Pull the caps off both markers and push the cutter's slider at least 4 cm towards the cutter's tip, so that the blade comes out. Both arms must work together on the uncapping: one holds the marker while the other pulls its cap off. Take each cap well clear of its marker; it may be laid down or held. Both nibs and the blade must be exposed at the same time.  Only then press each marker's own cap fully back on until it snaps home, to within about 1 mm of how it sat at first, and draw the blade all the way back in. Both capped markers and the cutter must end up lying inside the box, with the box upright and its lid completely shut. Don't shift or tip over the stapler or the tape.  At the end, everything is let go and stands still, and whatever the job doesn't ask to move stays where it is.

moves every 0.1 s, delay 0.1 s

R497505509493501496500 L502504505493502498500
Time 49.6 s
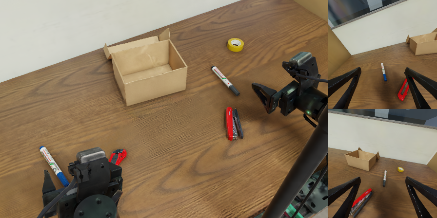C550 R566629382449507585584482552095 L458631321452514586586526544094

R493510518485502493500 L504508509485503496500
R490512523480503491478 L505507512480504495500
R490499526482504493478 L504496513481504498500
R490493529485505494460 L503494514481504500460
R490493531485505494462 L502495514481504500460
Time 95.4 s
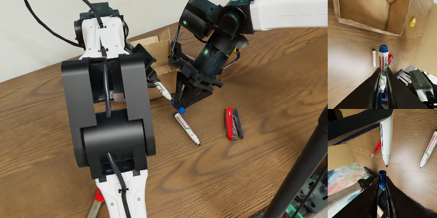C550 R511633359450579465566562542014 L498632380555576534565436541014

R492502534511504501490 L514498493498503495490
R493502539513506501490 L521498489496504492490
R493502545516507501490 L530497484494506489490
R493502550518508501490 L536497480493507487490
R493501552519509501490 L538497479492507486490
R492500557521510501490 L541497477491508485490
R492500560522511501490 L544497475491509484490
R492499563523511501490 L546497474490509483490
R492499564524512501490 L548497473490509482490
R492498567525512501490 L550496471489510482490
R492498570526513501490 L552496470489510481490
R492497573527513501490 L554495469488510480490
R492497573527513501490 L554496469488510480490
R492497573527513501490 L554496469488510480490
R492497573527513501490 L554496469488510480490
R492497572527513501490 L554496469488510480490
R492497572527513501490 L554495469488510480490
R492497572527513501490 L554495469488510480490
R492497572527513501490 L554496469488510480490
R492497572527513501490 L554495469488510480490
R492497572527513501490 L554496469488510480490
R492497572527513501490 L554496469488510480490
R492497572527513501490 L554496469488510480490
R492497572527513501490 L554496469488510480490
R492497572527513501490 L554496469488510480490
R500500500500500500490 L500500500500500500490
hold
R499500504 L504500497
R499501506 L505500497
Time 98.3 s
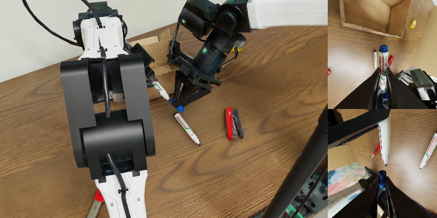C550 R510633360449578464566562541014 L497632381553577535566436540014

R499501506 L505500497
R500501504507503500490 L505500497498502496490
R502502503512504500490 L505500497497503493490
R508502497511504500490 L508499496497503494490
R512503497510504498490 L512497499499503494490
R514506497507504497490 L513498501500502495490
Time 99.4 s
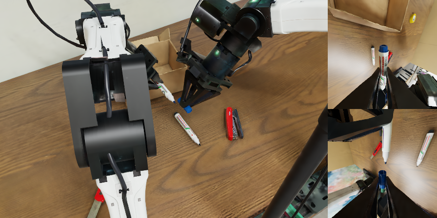C550 R515631358446580473566560545014 L500631378558575530564434540014

R501516500501500497490 L503500500
R500516500501500497490 L503500500
R500516499501500497490 L503500500
R500516499501500497490 L503500500
R501515499501500497490 L503500500
R501515499501500496490 L503500500
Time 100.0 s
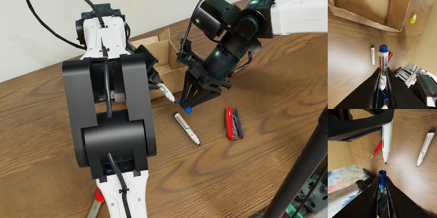C550 R514631358446580473566560545014 L500631378558575531563434542014

R501515499501500497490 L503500500
R501513500501501497490 L502500500
R501509501500501497490
R501505501
L498501501
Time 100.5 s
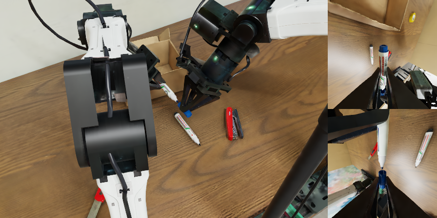C550 R514634358447581474567558545014 L502631378560574530562433541014

L496500501
L495500502
L496500502
L496500502
L496500501
L497499501
L498500501
L498499501
L498499501
L498499501
L499499501
L499499501
L499499501
hold
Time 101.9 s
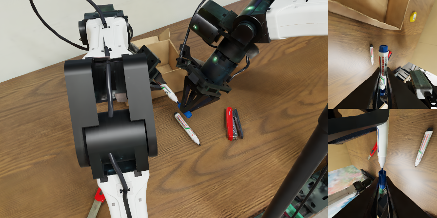C550 R515635358448581474568558545014 L502632378559575530563434541014

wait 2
R501497498499500500490
R502496496498500499490
R502495495497500499490
R500493496497500500490
R499491496
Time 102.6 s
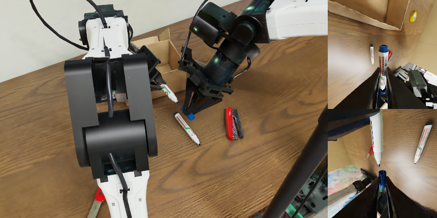C550 R517636356451583472571556542014 L502632378559575530563434541014

R497490498
R496490499
R495490499499499503490
R495490499499499503490
R494489499500499504490
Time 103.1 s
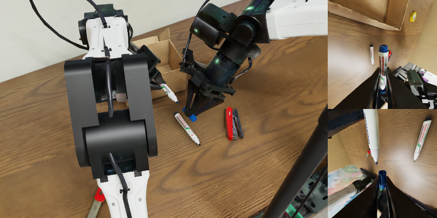C550 R517635356452583471572556541014 L502631378559575530563434541014

R495491499500499503490
R497493498
R497494498
R499497498
R500498498
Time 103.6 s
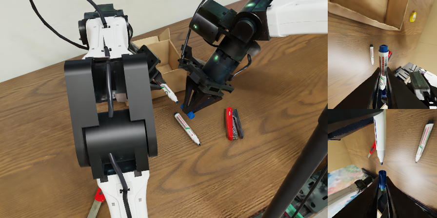C550 R516634356450582471570558542014 L502631378559575530563434541014

R500499499
hold
R499500498
R497501498
R497501500
R497501504
R495501508
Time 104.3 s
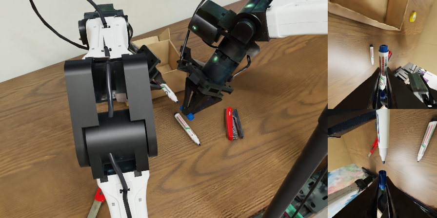C550 R516633355450581470570558542014 L502631378559575530563434541014

R494502510
R494504513
R495505513
R494505515
R493504520
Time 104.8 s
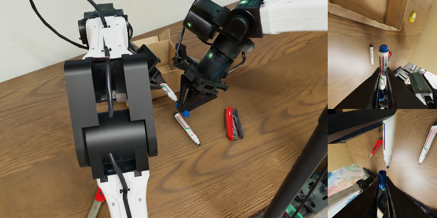C550 R513633356451581468569559542014 L502631378559575530563434541014

R493504523
R493504526503502501490 L503501498
R495504528505503501490 L504501497
R496504529506503501490 L505501497
R497503534510505501490 L512501494498503496490
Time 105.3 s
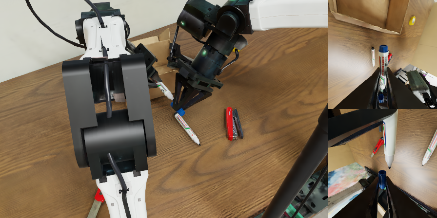C550 R511632357451579463569561540014 L499631380557576533564435541014

R497503540513506501490 L518500490496504494490
R497503546515507500490 L526500485495505491490
R497503551517508501490 L531500481493507489490
R497503553518509501490 L534500479492507488490
R497503557520510500490 L537500477491508487490
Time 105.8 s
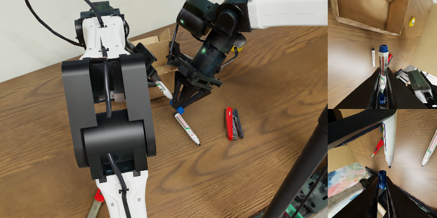C550 R510632358451579463569561540014 L499631380556576533564435540014

R497503560521511500490 L540499475491508485490
R497502563522511500490 L542499473490509485490
R497502565523511500490 L543499472490509484490
R497502568524512500490 L545499471489509483490
R497502570525513500490 L548499470489510483490
R497501573526513501490 L550498468488510482490
R497501573526513500490 L549499468488510482490
R497501573526513500490 L549499468488510482490
R497501573526513500490 L550498469488510482490
R497501573526513500490 L549498469489510482490
R497501573526513500490 L549498469489510482490
R497501573526513500490 L550498468488510482490
R497501572526513500490 L550498468488510482490
R497501573526513500490 L549498469488510482490
R497501572526513500490 L549498469489510482490
R497501573526513500490 L549498469489510482490
R497501573526513500490 L549499468488510482490
R497501573526513500490 L549499468488510482490
R497501572526513500490 L550498468488510482490
R500500500500500500490 L500500500500500500490
hold
R499500504 L504500497
R500501506 L504500497
R500501507 L504500497
R501501504505502500490 L504500497498502497490
R502502502508503499490 L504500497497502496490
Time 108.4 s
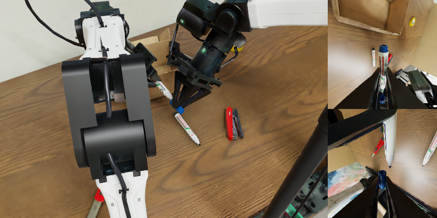C550 R510632358451579463569561539014 L499631380556576533564435541014

R508502496508503499490 L506501497498502496490
R514504494507504499490 L507504498499502496490
R517507492505503498490 L507507498499502497490
R516509490502502497490 L505508497
R514509488501501497490 L504510497
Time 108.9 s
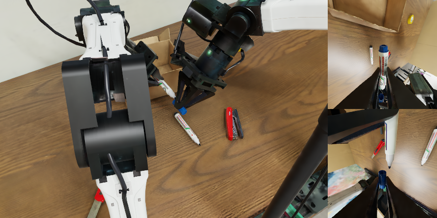C550 R512630356448580470568560542014 L501629379559574531562433541014

R512509487 L501511497
R511507489 L500510497
R510508494 L499509498
R509510499 L499508499
R509512501 L498507499
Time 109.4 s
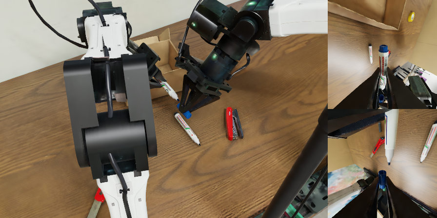C550 R514631354449581471569559542014 L502630378560574530562433541014

R508511501 L498507500
R508511500 L498506500
R507511500 L498504501
R507511499 L498503500
R507511499 L498502501
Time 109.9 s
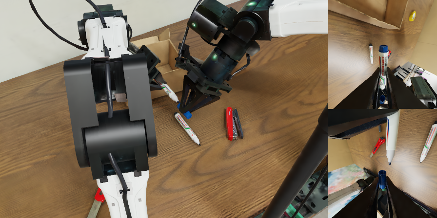C550 R514631354449581471569559543014 L502631378561574529562433541014

R507511499 L498502501
R506508499 L498502500
R504504500 L498502500
R502502500
hold
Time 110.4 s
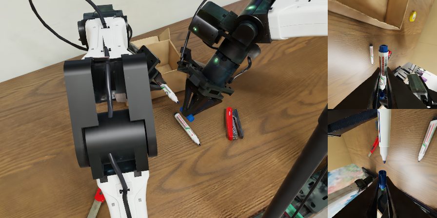C550 R516634354450582470570558542014 L502631378560575529562434541014

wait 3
R498500504
R496500507
R494500510
R492500511
R489498513
